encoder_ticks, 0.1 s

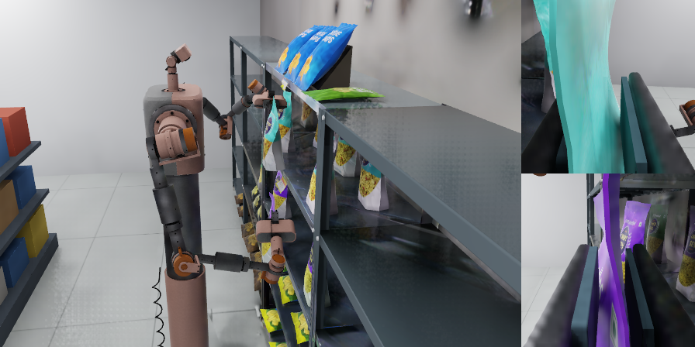R joints 102 -78 -98 -65 114 83 -107, 370 -126 -124, 12 98 15, 99 -12 2, 10. L joints -128 -53 122 -122 -115 49 37, 403 127 251, -4 -100 0, -100 4 6, 11. Camera 87 -1768 654, 13 93 -34, 99 -14 0
3205,1157,937,1306,3344,2998,834,10,588,1443,3431,664,741,2610,2474,11

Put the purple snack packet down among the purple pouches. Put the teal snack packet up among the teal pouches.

3226,1147,930,1337,3341,3000,822,0,579,1427,3451,671,762,2592,2467,0
